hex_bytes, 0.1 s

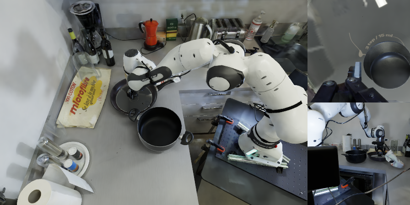R -133 863 680, -6 100 3, -39 0 -92, 67. Camera 921, 0 82 58, 100 0 0

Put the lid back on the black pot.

8017FD8078098007FCB05
